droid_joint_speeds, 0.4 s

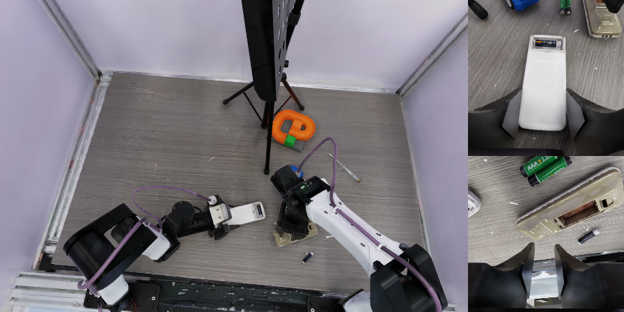R joints 33 97 63 -60 0 47, 194 -144 52, -5 -3 -100, -22 -97 4, 28. L joints -39 108 19 70 29 10, 238 14 18, 34 -89 -29, -93 -36 1, 55. Camera 61 6 892, 40 2 -92, 7 -100 1

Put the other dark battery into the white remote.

[-0.21, -0.46, -0.46, 0.00, 0.00, 0.38, 0.68, 0.00, 0.00, 0.00, 0.00, 0.00, 0.00, 0.82]
